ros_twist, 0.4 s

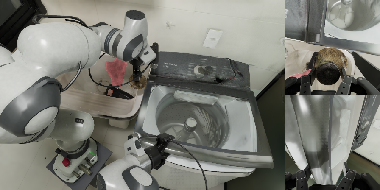R 207 -61 513, 80 -27 -53, 59 24 77, 71. L 416 248 544, 2 1 -100, -87 -50 -2, 59. Camera -61 -96 1282, 45 29 -84, 55 -84 0

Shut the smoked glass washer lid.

right_twist: {linear: {x: -0.022, y: -0.009, z: -0.094}, angular: {x: 0.02, y: -0.11, z: -0.03}}
right_gripper: {position: 0.071}
left_twist: {linear: {x: 0.018, y: -0.136, z: -0.022}, angular: {x: 0.04, y: -0.07, z: 0.00}}
left_gripper: {position: 0.019}
